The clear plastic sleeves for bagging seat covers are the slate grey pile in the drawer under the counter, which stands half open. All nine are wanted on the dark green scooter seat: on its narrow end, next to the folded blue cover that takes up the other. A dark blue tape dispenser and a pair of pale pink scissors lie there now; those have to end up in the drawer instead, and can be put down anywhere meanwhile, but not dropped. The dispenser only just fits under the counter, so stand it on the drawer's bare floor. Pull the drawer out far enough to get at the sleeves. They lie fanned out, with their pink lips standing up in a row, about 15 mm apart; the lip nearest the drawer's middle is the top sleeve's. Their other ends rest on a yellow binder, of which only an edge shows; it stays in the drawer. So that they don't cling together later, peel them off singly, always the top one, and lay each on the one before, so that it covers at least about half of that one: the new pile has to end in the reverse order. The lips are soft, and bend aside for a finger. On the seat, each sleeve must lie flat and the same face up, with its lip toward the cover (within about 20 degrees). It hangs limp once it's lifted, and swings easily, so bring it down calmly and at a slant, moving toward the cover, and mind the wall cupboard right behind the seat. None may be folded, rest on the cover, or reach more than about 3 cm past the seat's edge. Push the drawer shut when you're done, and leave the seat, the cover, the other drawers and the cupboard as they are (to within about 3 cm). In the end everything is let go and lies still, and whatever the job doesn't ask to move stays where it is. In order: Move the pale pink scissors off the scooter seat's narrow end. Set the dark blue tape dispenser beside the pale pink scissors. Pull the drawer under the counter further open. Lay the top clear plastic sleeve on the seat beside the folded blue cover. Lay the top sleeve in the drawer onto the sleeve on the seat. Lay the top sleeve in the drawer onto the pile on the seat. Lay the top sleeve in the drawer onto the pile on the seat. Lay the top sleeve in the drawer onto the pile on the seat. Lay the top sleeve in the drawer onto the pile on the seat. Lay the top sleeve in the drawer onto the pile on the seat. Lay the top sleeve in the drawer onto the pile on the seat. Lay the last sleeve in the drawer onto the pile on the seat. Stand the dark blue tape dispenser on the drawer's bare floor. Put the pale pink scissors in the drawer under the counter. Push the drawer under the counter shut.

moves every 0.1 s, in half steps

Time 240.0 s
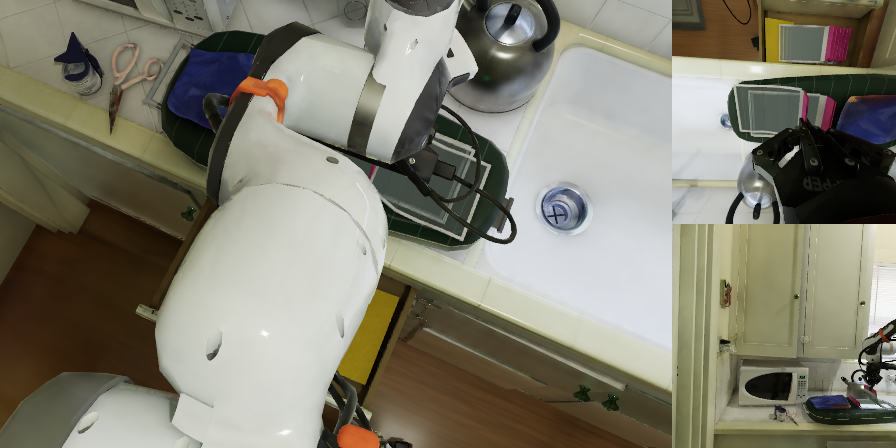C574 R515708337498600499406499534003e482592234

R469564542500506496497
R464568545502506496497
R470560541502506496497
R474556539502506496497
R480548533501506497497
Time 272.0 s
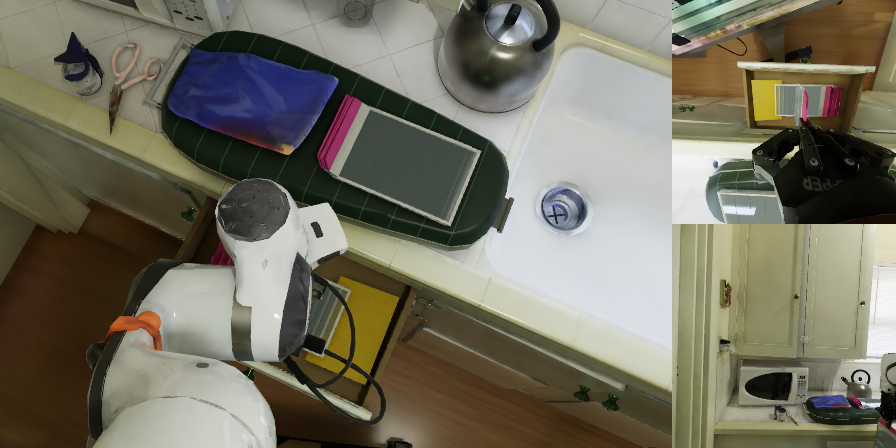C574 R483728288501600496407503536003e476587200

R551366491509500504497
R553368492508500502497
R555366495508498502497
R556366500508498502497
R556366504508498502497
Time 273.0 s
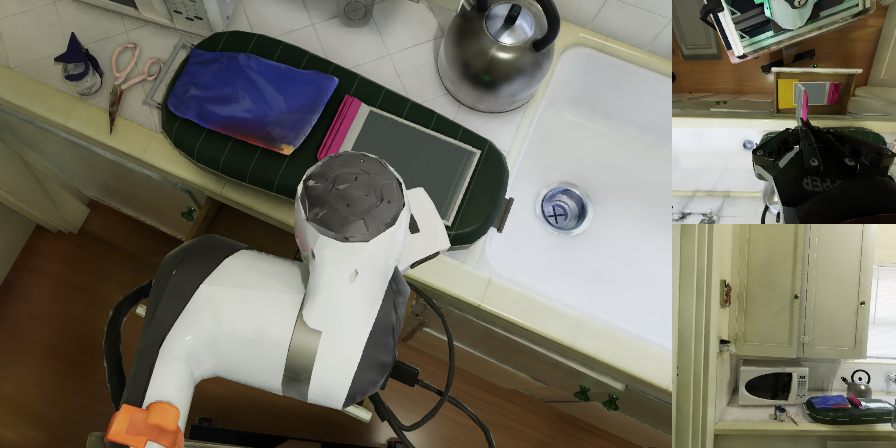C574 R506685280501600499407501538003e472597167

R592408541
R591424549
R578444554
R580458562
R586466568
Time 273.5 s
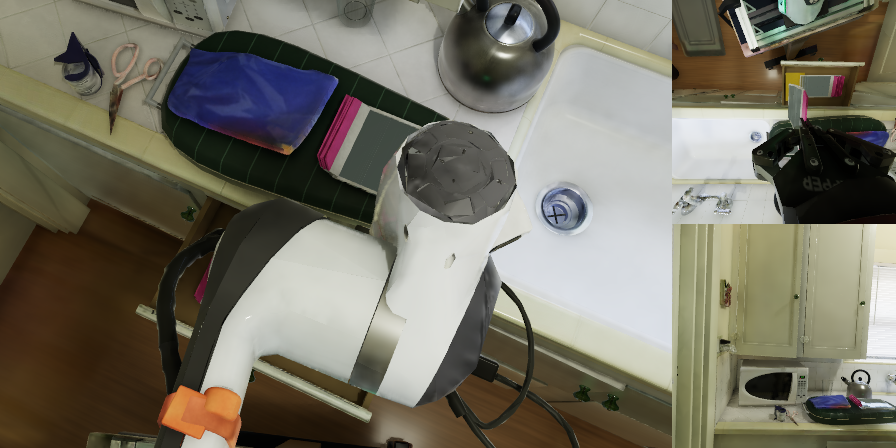C574 R520673283500600501407500538003e474595171

R581472566
R586478572
R591484576
R586488575
R590490579
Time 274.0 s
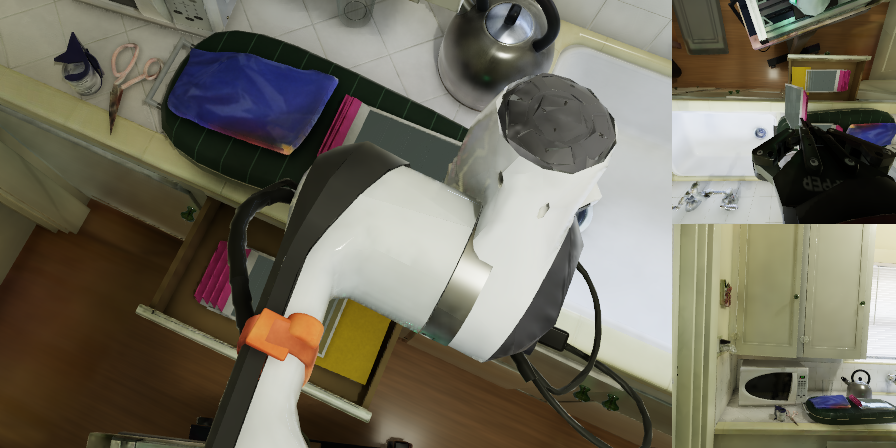C574 R533671288499600499407500538003e478590183

R595492586
R586492587
R589494592
R589496596
R579496595
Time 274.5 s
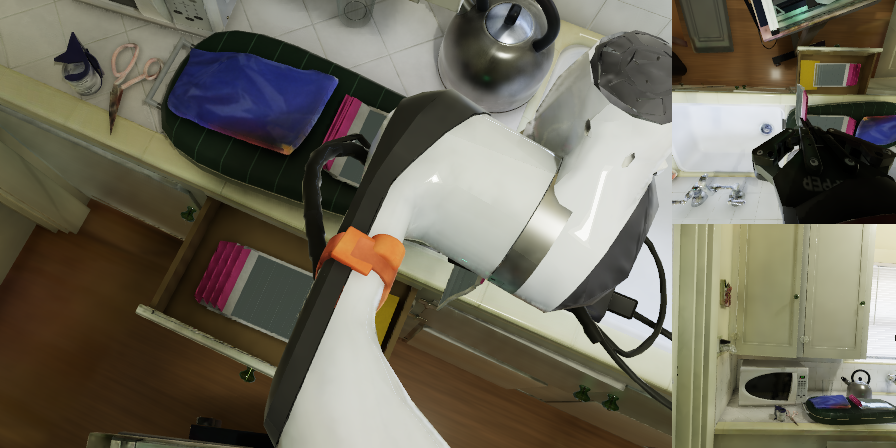C574 R548671294500600498407501538003e482588196

R584498599
R587500604
R580500601
R561512615
R541524629
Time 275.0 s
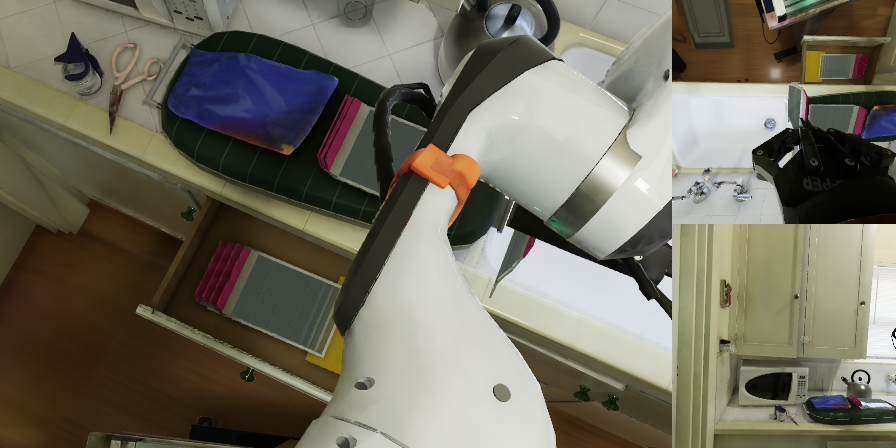C574 R559672303499600498407499538003e486587210

R525526625505498497497
R494532617505498497497
R469534606505498497497
R447536599507500496497
R456524584507502496497
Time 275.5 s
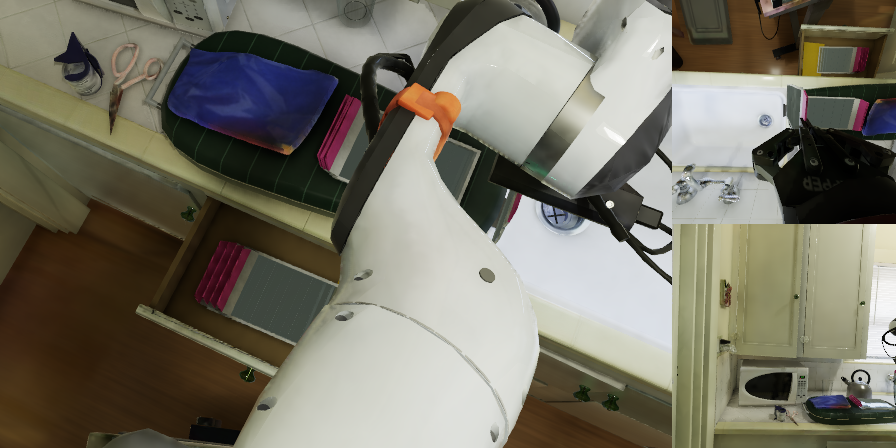C574 R555679315499600496407500536003e488589221

R449528579508502498497
R443536573508502498497
R433546576511502498497
R445538569511502498497
R443544568509504499497
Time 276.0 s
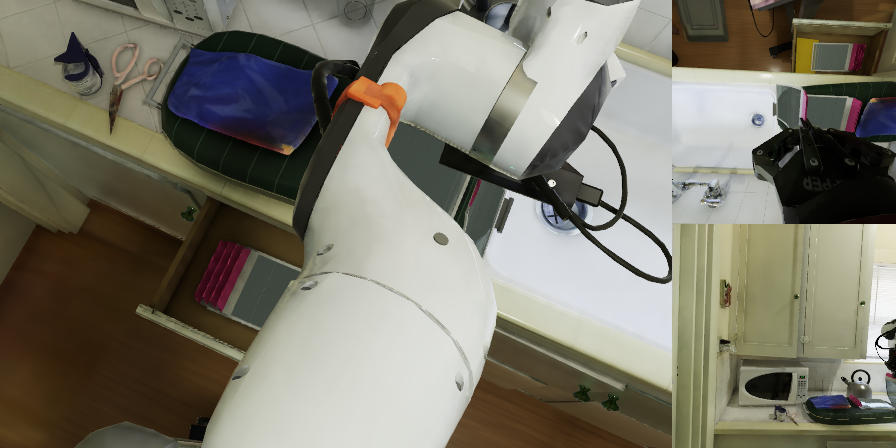C574 R545685321499600496406501535003e487589223

R438550569509504499497
R431558573509504499497
R442550567509504499497
R440554568509504499497
R440556568509504499497
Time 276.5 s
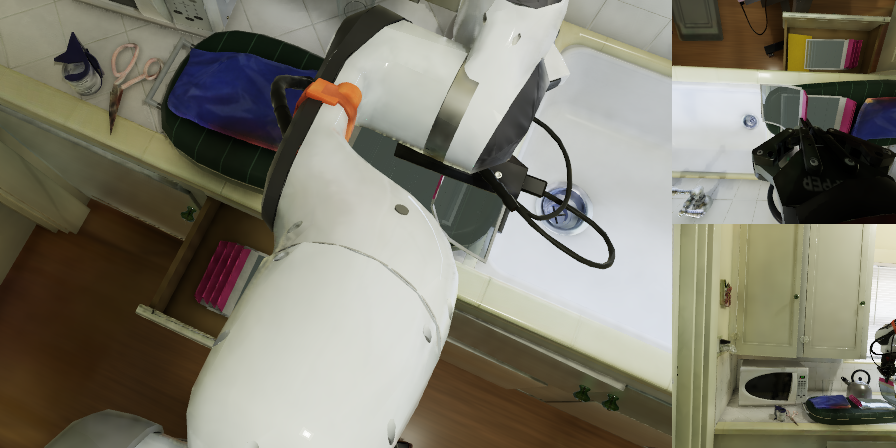C574 R535693326500600496407501536003e485589225

R432564570509504499497
R443554566509504499497
R441556565509502499497
R437560567509504499497
R431566568509504499497
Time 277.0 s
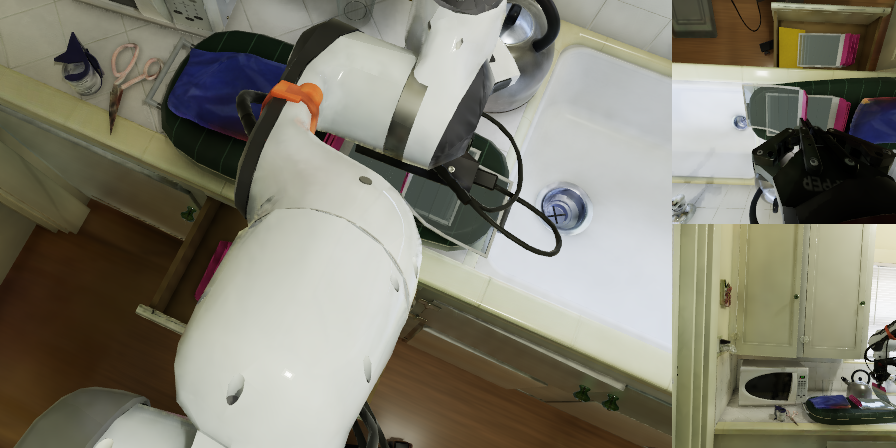C574 R525702331500600497407501536003e484591230

R441556562507504500497
R438560564507504500497
R436562565507504500497
R430566567509504499497
R439558561509504499497
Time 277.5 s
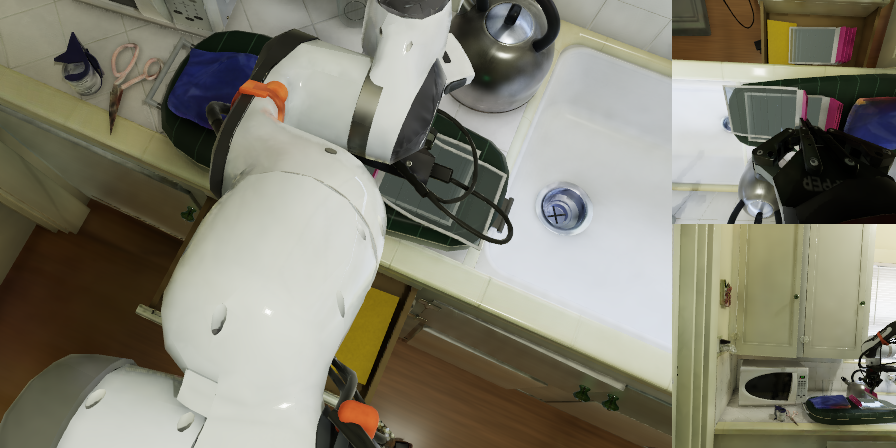C574 R515712336500600497407502536003e482592236

R441554558507504500497
R448548554507504500497
R454544552507504500497
R459540549508504502497
R463536547508504502497
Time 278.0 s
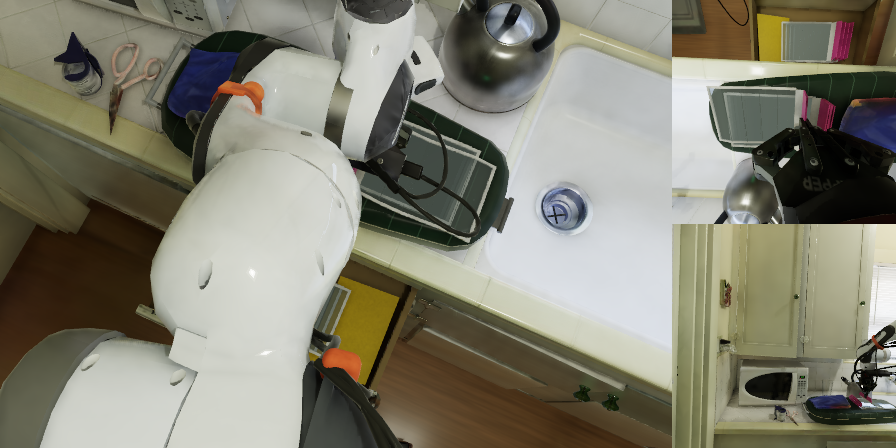C574 R509718339500600497406502535003e481594240

R467532547507504500497
R469528546507504500497
R469526546507504500497
R469526546507504500497
R469526546507504500497
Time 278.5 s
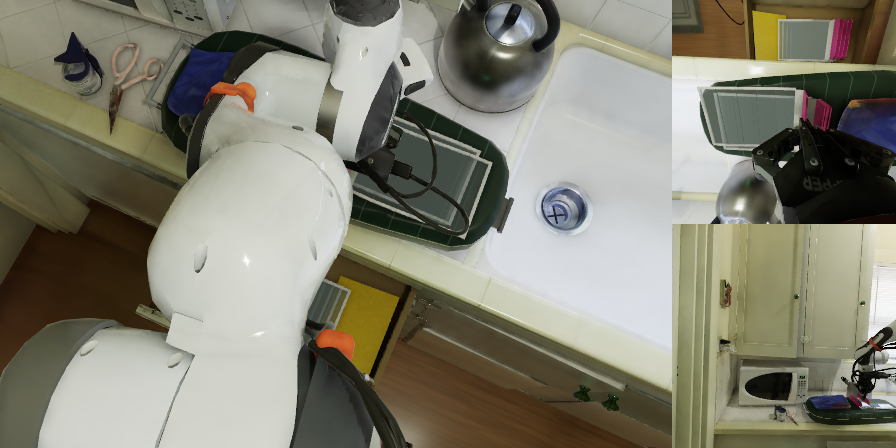C574 R506721340500600497407502535003e480595242

R471524545507504500497
R476522542507504500497
R480518542507504500497
R482516541507504500497
R482514541507504500497
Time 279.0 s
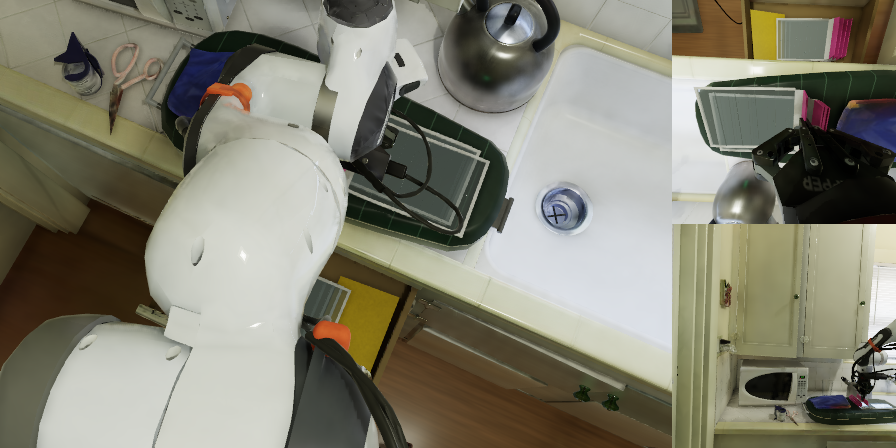C574 R505722341501600497407502536003e480596243

R482514541508504502497
R485514534505502501497
R494510525
R499506514
R504500507
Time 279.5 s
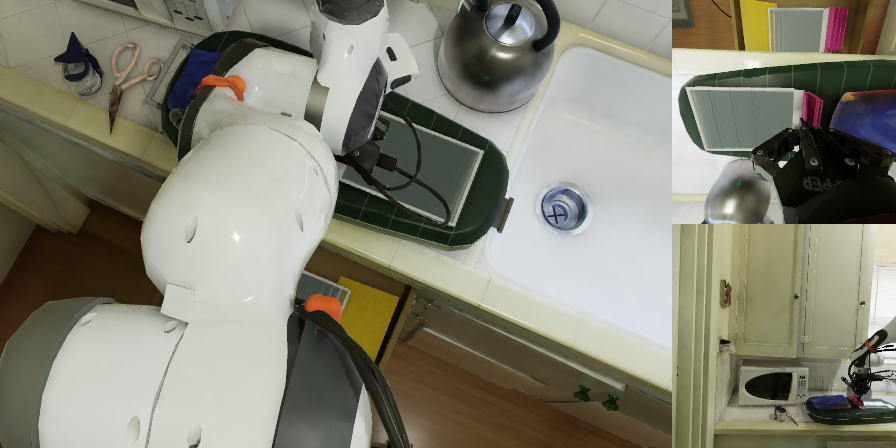C574 R502724346500600500407500537003e479597247

R505496501
R505496497
R504496495
R501496495
R501498495
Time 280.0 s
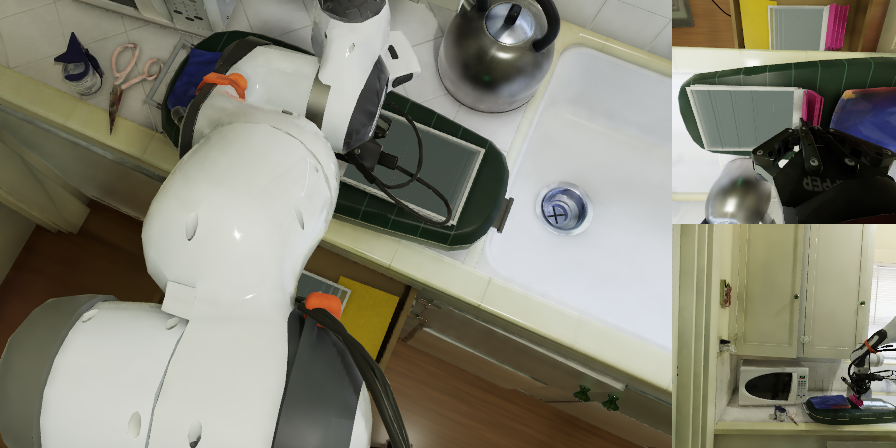C574 R503724347500600500407500537003e479597247

R501498495
R501498495
R500498496
R499498494
R499498494
R499498494
R499496494500500500522
R497496495500500500522
R496480493500500500520
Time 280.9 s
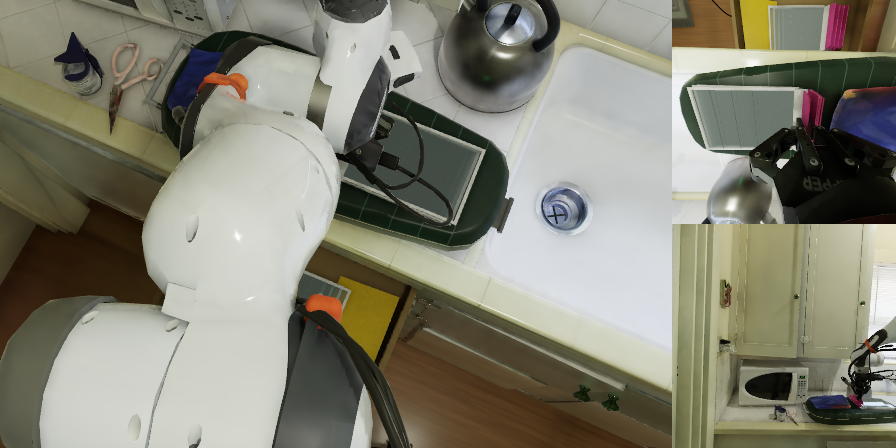C574 R503724346500600500407500537017e479597246

R494462490500498500512
R473446470
R450436446
R434454427
R425474419
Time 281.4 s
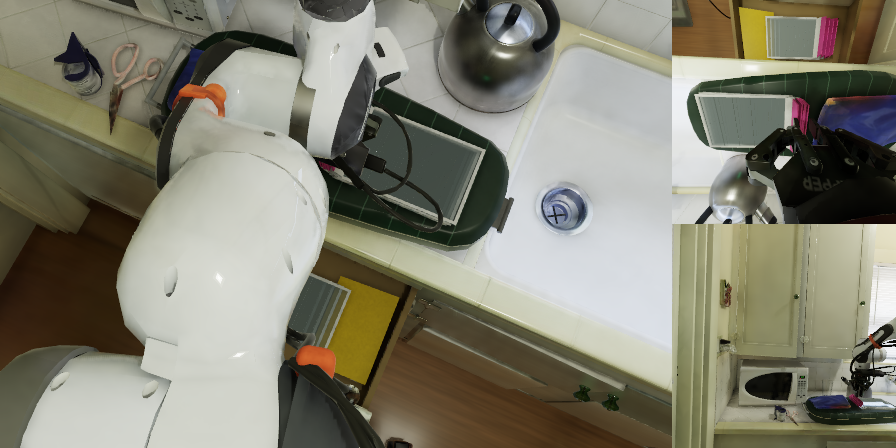C574 R496716342499600502407498536025e478593238

R424496417
R447504438
R450508443
R448508447
R441510442500500496500
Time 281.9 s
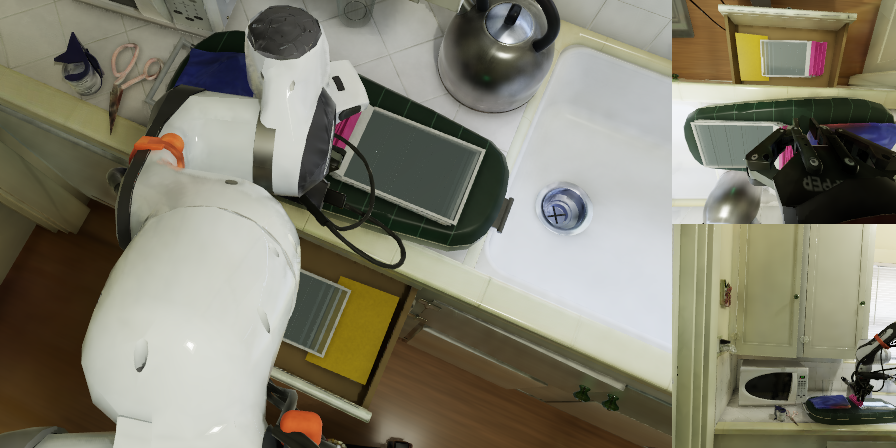C574 R484717330498600499406499535025e478590228

R454504457
R450504455
R447504452
R439506443
R454504457
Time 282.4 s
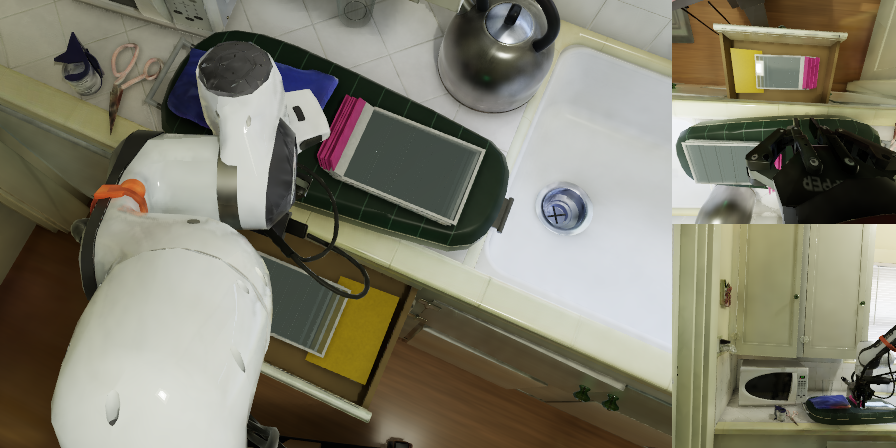C574 R473719320498600498406499534025e477588222

R451508457
R450514455
R442520448
R456516461
R457524463504500495500
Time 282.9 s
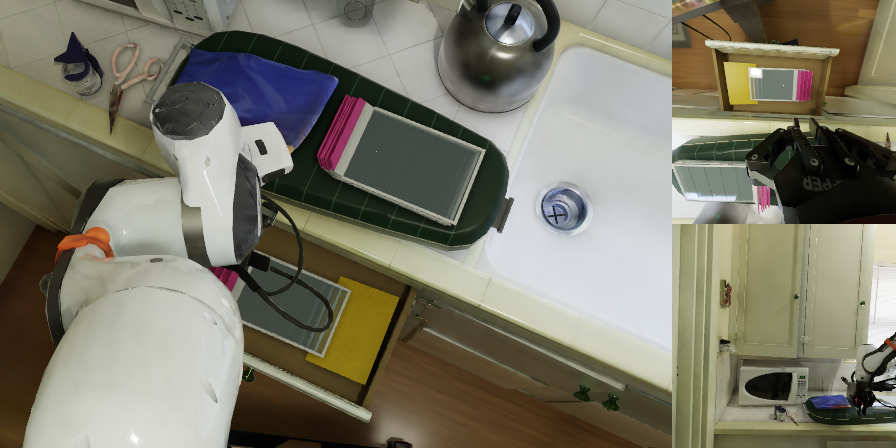C574 R463722311499600498406499534025e477587217

R460534463
R452546458
R455562459
R459576466
R466586474
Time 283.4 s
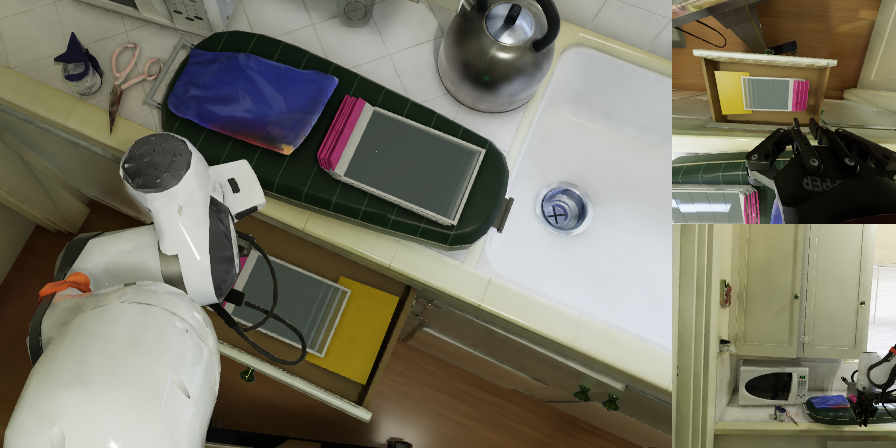C574 R455731303499600500406499533025e475588218

R478598485
R484606493
R488610500
R491584505
R490586506
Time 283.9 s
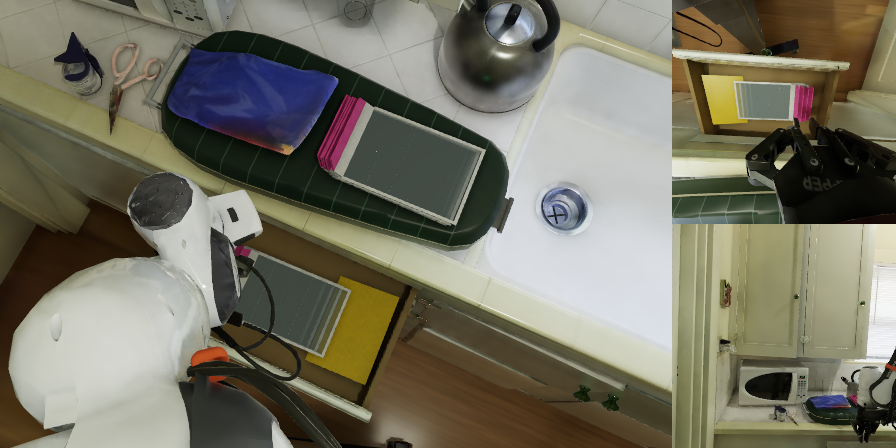C574 R453747299500600501406500533025e470591232

R487590510
R485600511
R487582513
R485590514
R486596515
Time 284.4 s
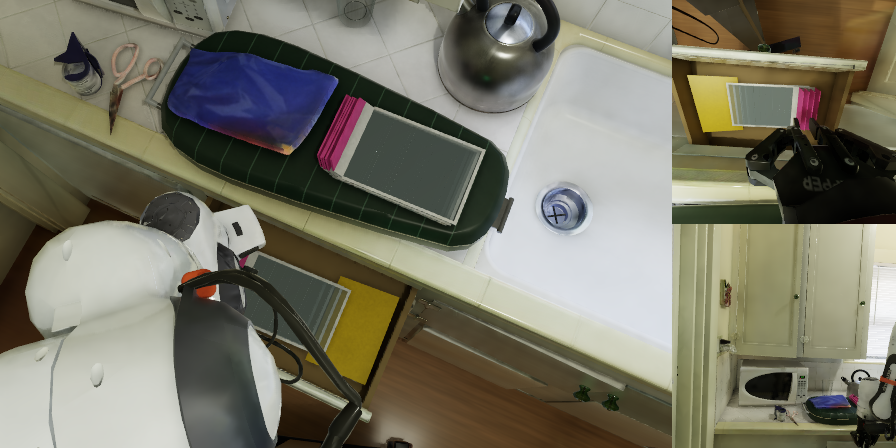C574 R453760298501600501405500533025e465598245

R486586515
R485592514
R485592514
R485588514
R485570514
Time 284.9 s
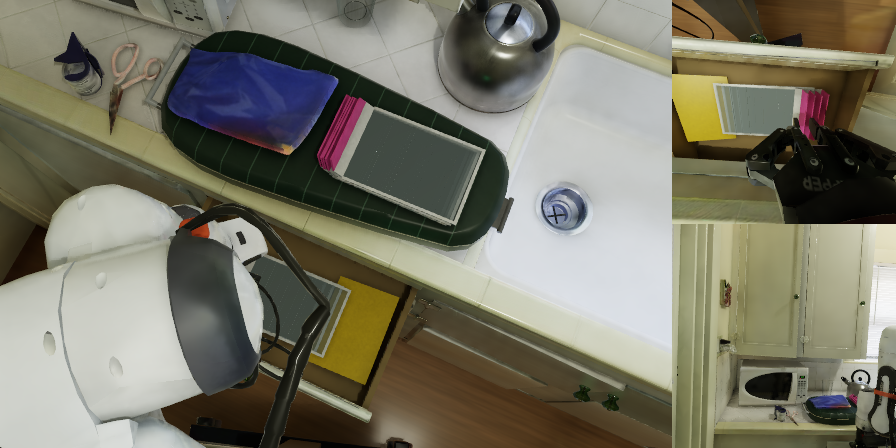C574 R453773298501600501405501532025e461606257

R487562513
R488554514
R487550513498504504500
R487546513498504504500
R487544513498504504500
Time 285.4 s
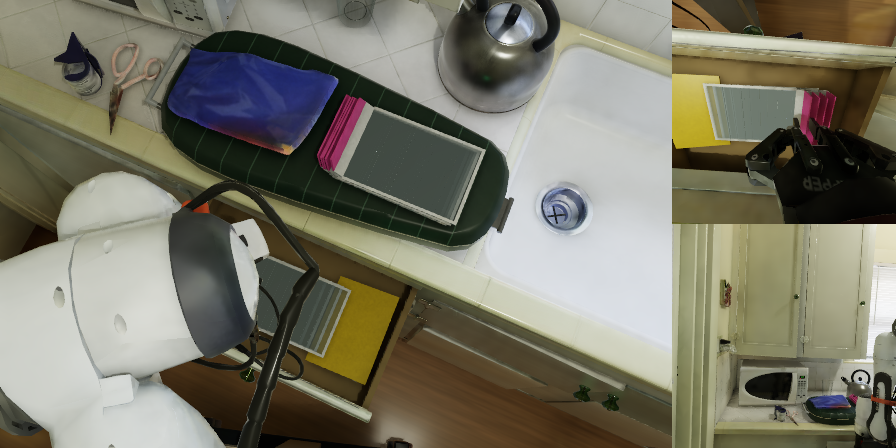C574 R453779298502600500405501532025e459612263

R488542512499504503500
R487540510
R487540510
R486536508499504503500
R486530508499504503500
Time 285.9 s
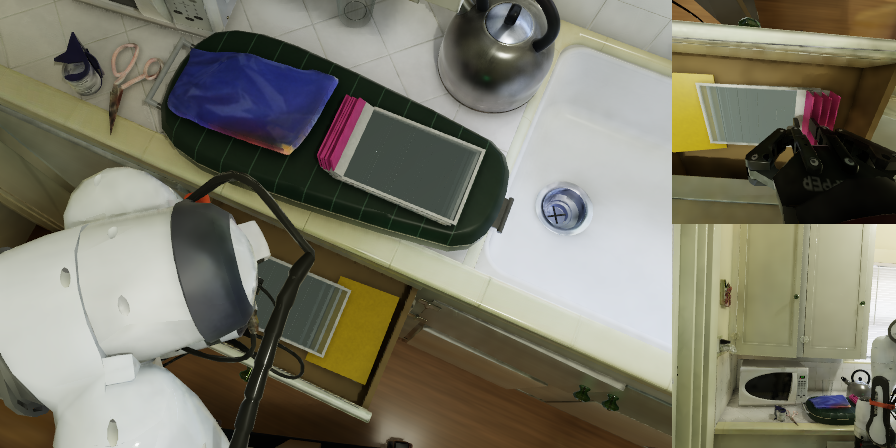C574 R453783299502600500405501532025e459615266

R486526508499504503500
R486522508499504503500
R488520507499504503500
R488518507498504504500
R487518505498504504500
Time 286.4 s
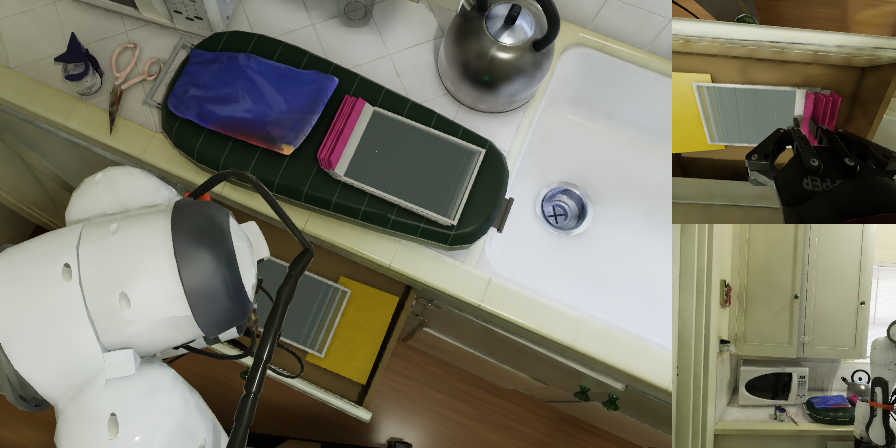C574 R452784299501600501405501532025e458616267

R490518506499504503500
R495514503
R498510501
R503506498
R505502497
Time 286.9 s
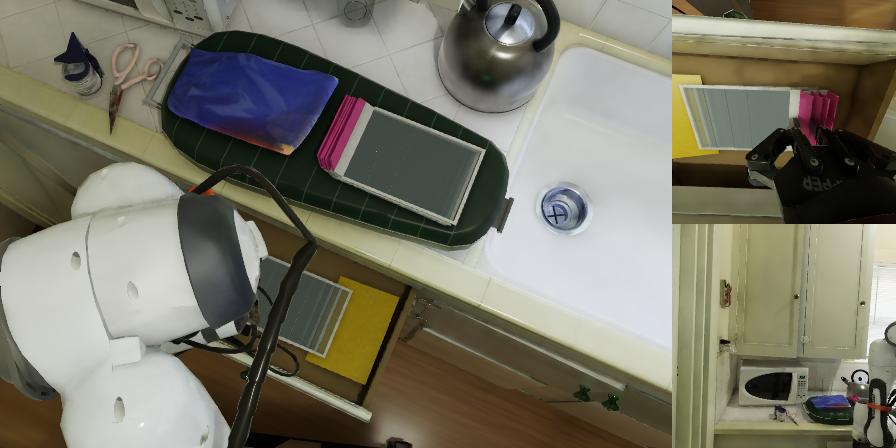C574 R451786300500600500406500534025e459618268

R503498498
R502496499
R500496500
R500496500
R500496500
R500496500
R500496500
R500496500
R500484500
R500472500
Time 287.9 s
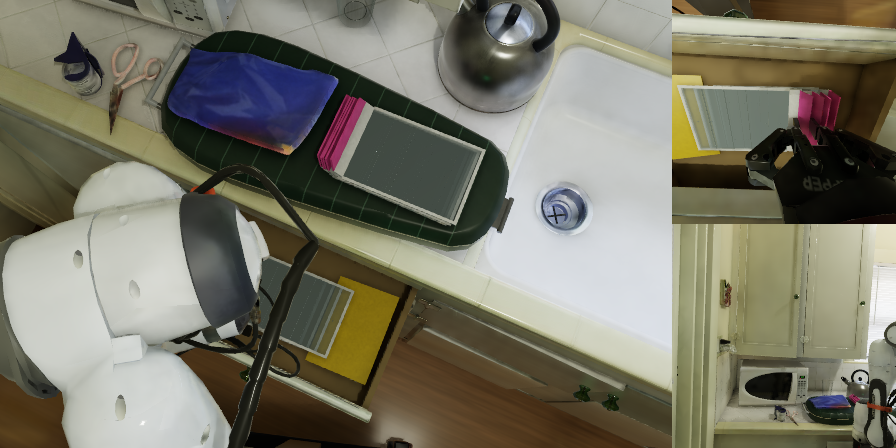C574 R451786300500600500406500534025e459618268

R504448495500502500500
R509428488
R510434485
R509450483
R507466484
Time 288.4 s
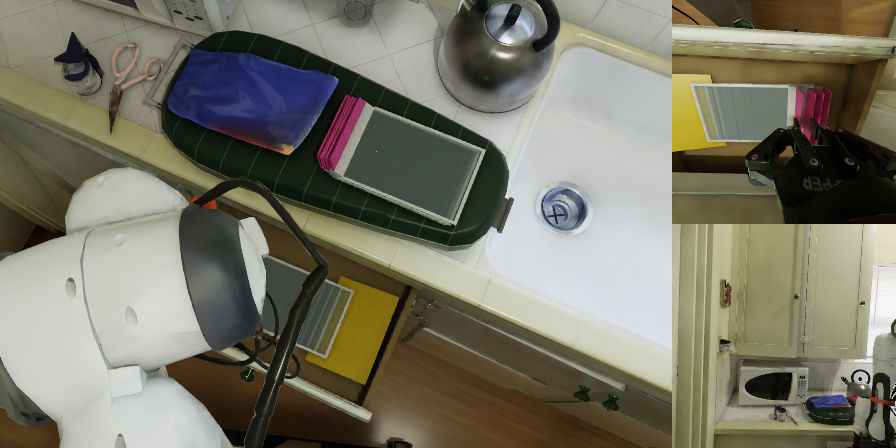C574 R452779300500600502406499535025e461613264

R505480485
R506488487
R505490488
R503490494
R502492496
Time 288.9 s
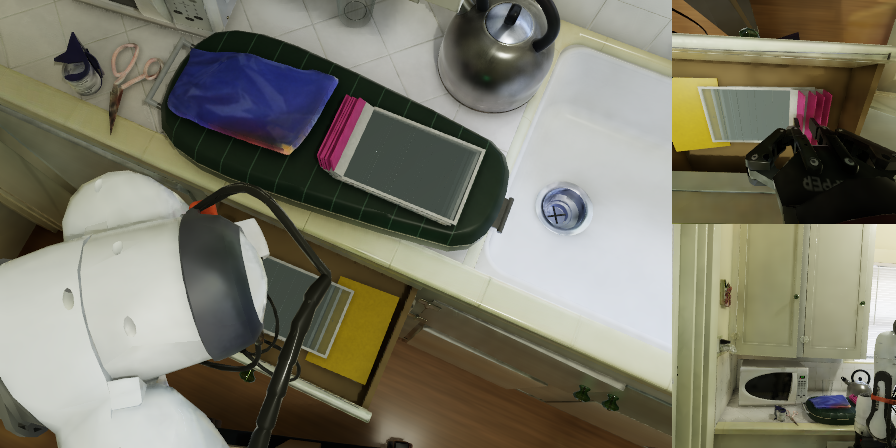C574 R452778299500600500406500535025e461611262

R502494499
hold
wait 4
R501514502500502500500
R501524502
R501534502
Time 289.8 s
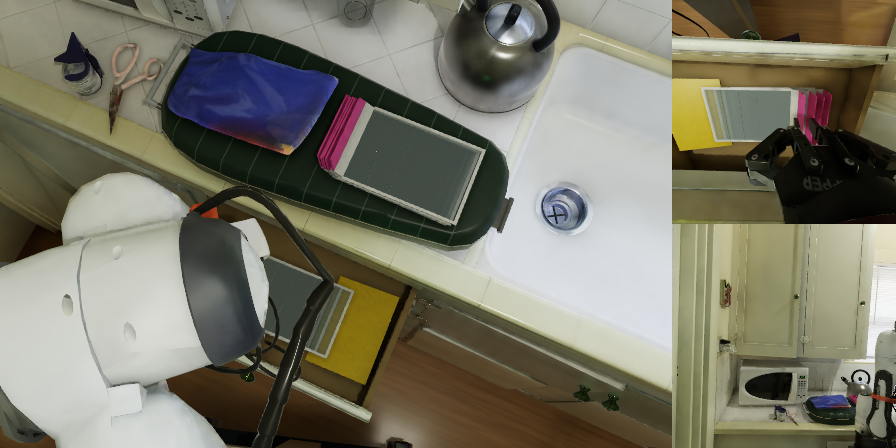C574 R453777298500600500407500536025e461610262

R501540502
R499542505
R497542511
R496542514
R497540515
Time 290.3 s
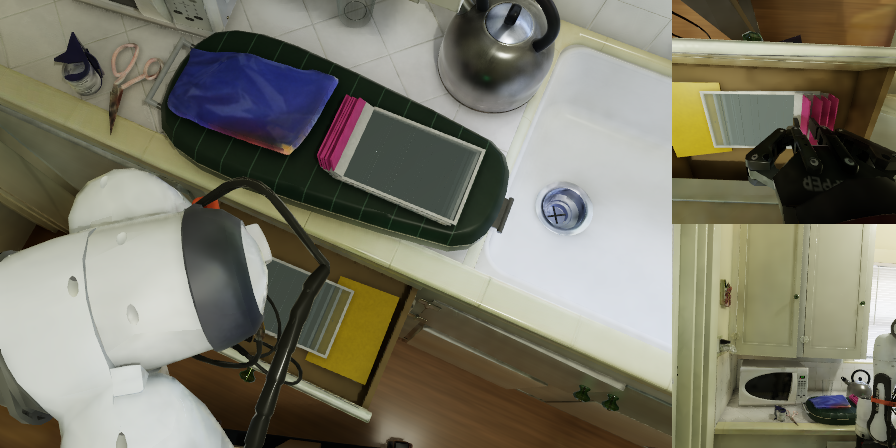C574 R453781296501600498407501536025e461613264

R496540516
R496534516
R495528515
R495524515
R495520515
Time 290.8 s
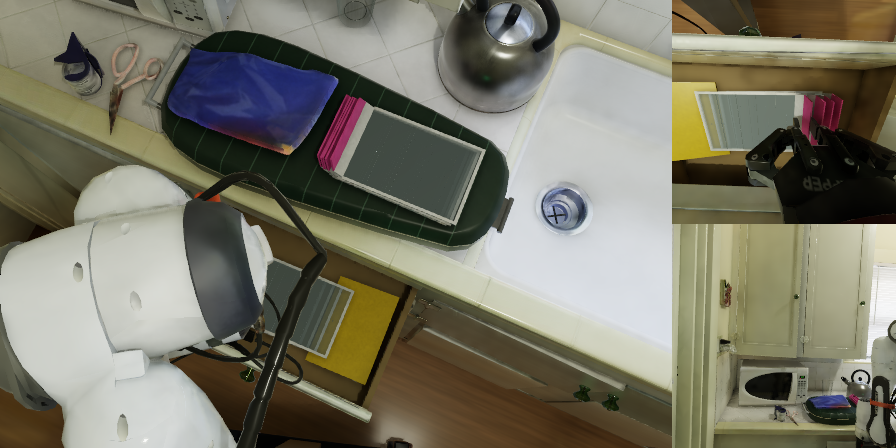C574 R453784297501600498407501536025e460616267

R495518515
R495518515
R496516509
R499514505
R499508503
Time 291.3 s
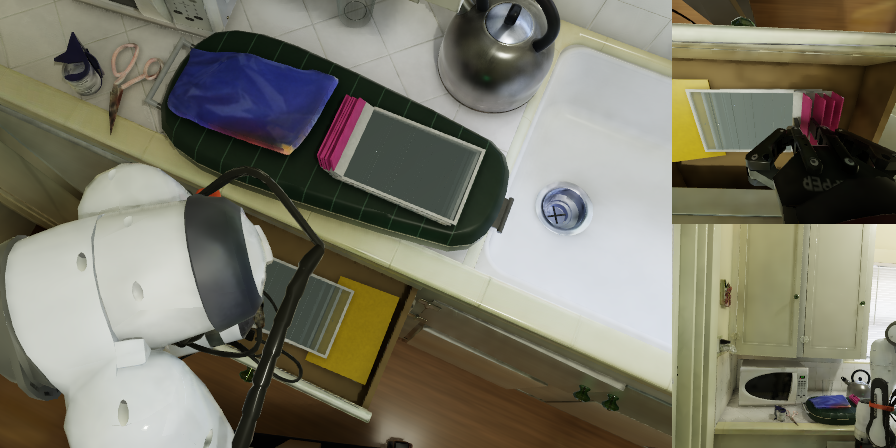C574 R453786298500600500407500536025e460618268

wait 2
R498494501
R500494500
R499494498
R499494498
R499494498
R499494498
R499494498
R499494498
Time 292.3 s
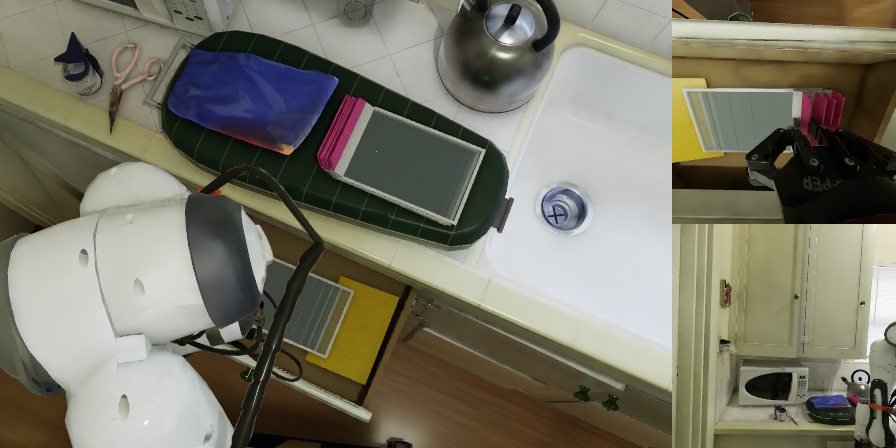C574 R453786299500600500407500536025e460619269

R501496497500500500475
R500496496500500500475
R500498496498500501477
R501498495498500501487
R500498496
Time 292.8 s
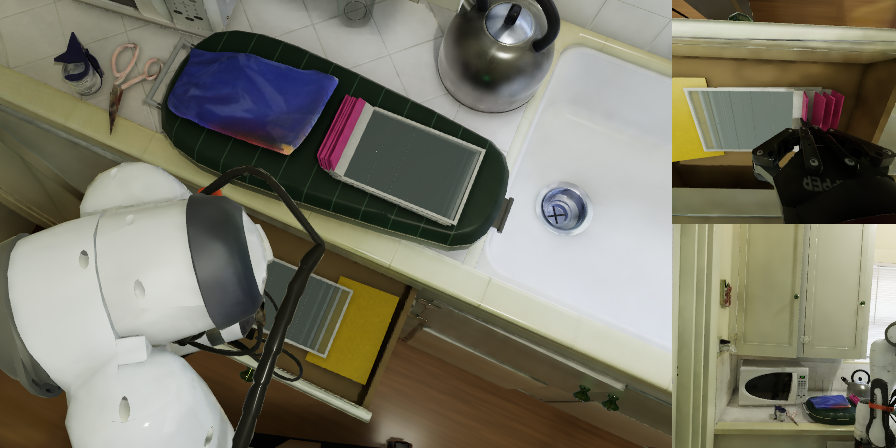C574 R453786299500600500407500536003e460618269

R500498496
R500500496
R500500496
R498502497
hold
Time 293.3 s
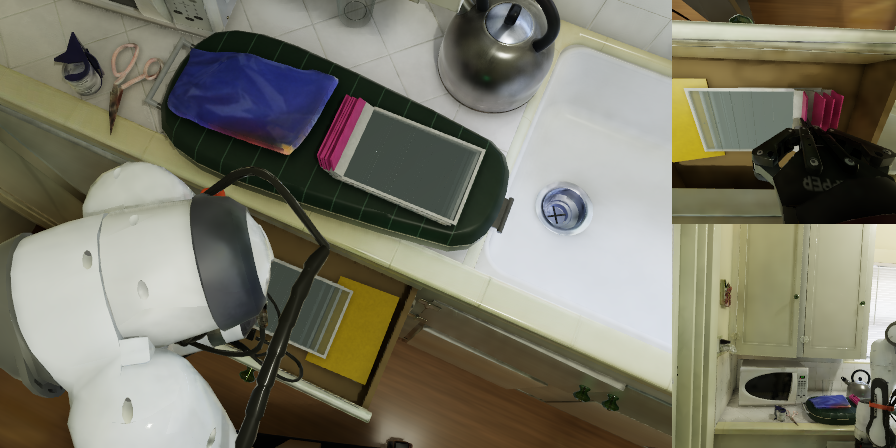C574 R453786299499600500407499536003e461618268

hold
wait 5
R506482499
R511464498
R522426494
R533392490
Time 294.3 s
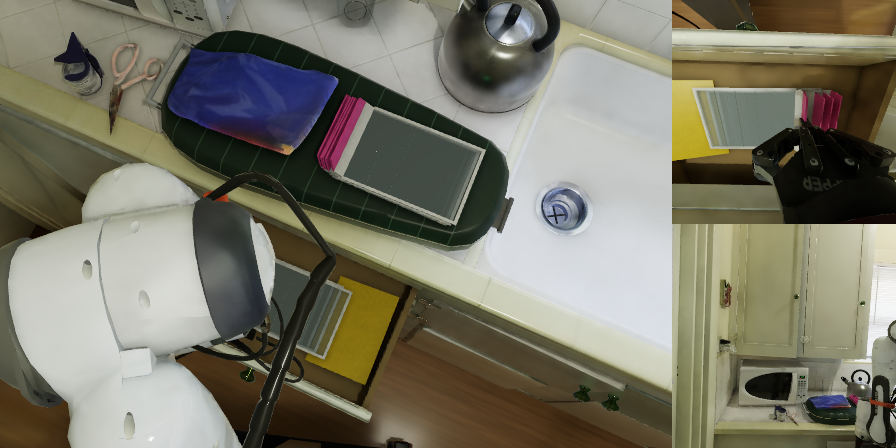C574 R454782298500600499407500537003e463614265

R545370485
R554360482
R560358479
R560362476
R559364477
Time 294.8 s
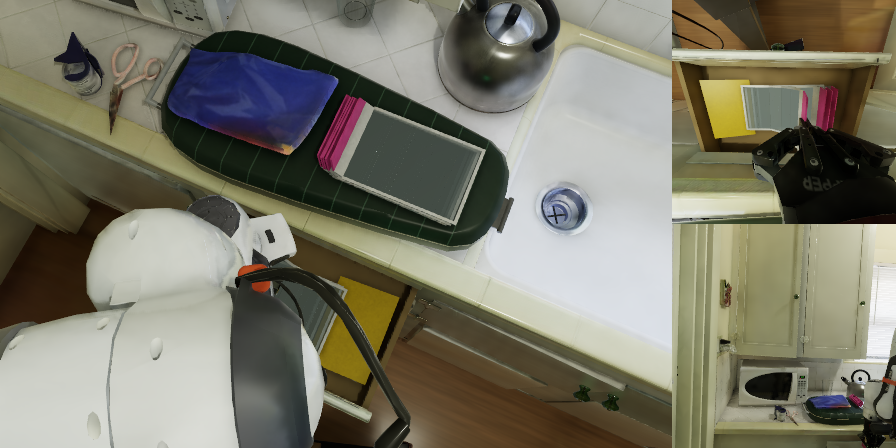C574 R464760295500600497407501537003e472597244

R557366478504498500496
R555368479506498499496
R552368481507498500496
R552368481508498502496
R553368483506498503496
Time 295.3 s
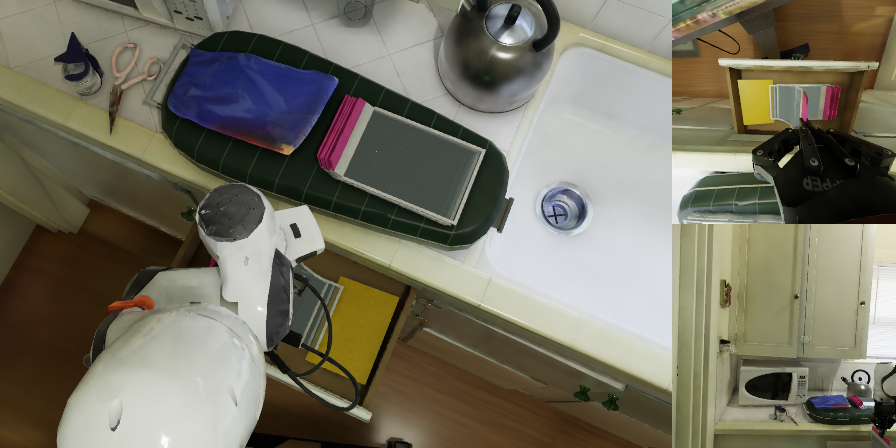C574 R476739291502600496407503537003e476588215

R553368483507500505496
R552370486507498505496
R551370488509498504496
R551372488509498504496
R553372492508496502496
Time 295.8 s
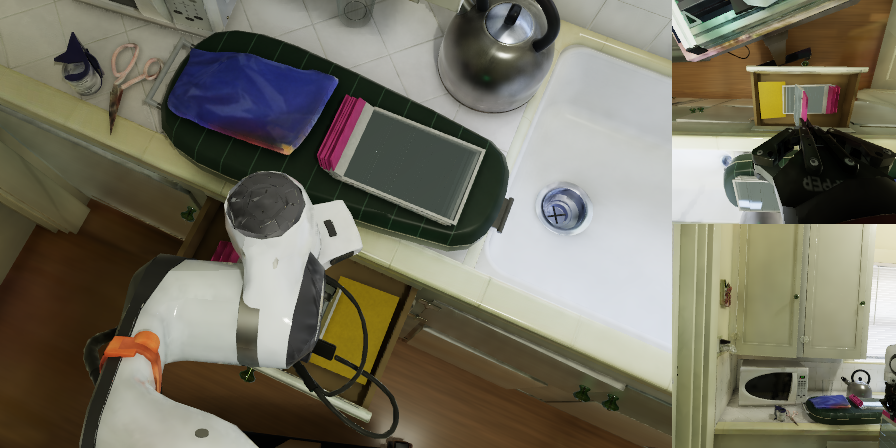C574 R487717286501600496408502538003e476589188

R555370495508496502496
R557370499508496502496
R557370502508496502496
R558370503508496502496e506528436
R561372506506496503496e509522453
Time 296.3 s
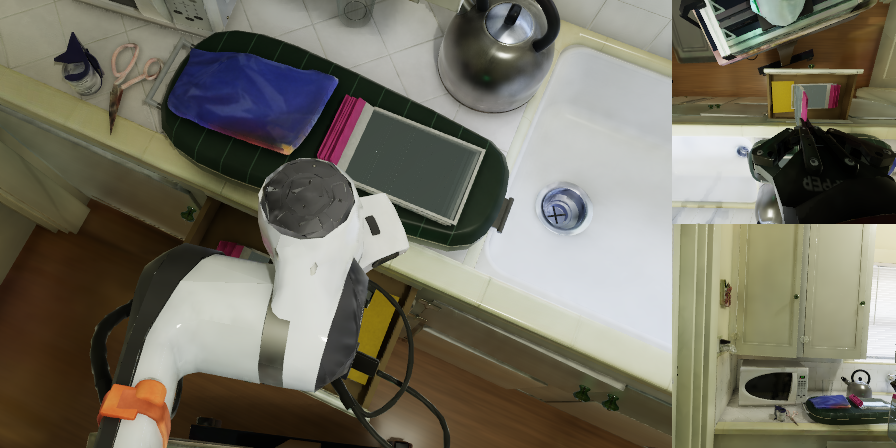C574 R497696282501600497408502539003e474595171

R569376511506496503496
R576382518506496503496
R588394527505496501496
R596404537504494502496
R597424547504494502496
